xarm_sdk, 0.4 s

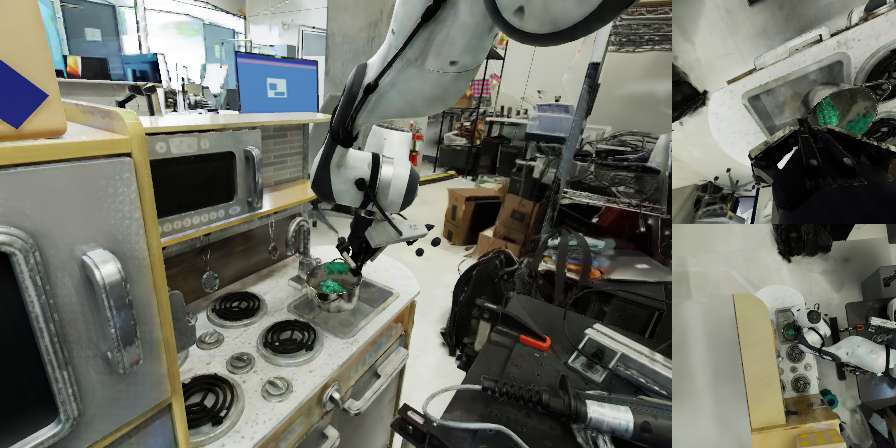R 672 -192 90, 20 -7 -98, 30 95 0, 6. Camera 248 398 484, 60 -72 -36, -75 -66 5
arm.set_servo_cartesian([671.5, -192.2, 89.7, -179.8, 12.5, 162.7])
arm.set_gripper_position(59)

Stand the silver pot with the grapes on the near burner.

arm.set_servo_cartesian([659.7, -126.5, 99.1, -180.1, 11.9, 162.3])
arm.set_gripper_position(4)
